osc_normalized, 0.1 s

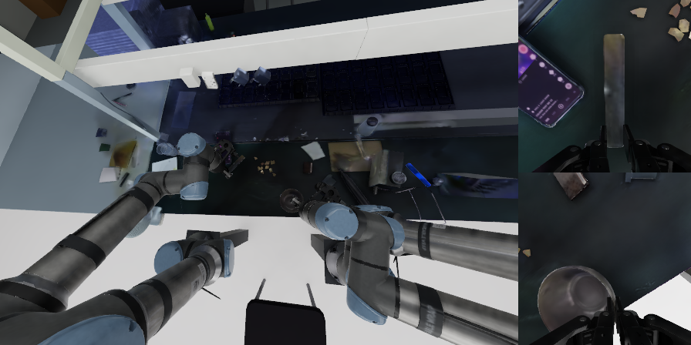R 198 -131 80, 15 19 -97, -59 -77 -24, 5. L 352 201 53, 0 0 -100, -67 -75 0, 21. Camera 153 -86 782, 26 17 -95, 5 -98 -17

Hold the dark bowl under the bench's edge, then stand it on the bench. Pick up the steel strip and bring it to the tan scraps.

[-0.059, 0.043, -0.006, -0.003, 0.003, -0.069, 0.99, 0.043, -0.030, 0.001, 0.000, 0.000, -0.073, 0.74]
